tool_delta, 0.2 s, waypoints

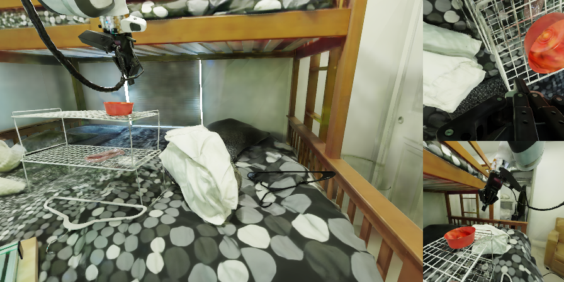R -294 22 806, -3 92 40, -80 -26 54, 0. Camera 502, 0 30 95, 100 1 0

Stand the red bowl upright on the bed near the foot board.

R503516516500500500519
